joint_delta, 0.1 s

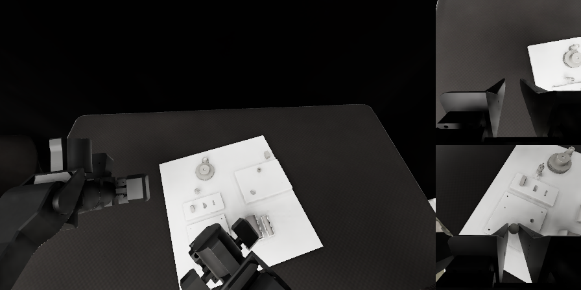R joints 45 111 72 -20 0 0, 327 83 50, 37 38 -85, 71 -70 0, 13. L joints 9 108 88 -45 0 0, 447 322 120, 42 7 -91, 16 -99 0, 26. Camera 273 48 605, 55 5 -84, 3 -100 -3

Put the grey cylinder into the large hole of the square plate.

R500499497504499500487 L500500500500500500501
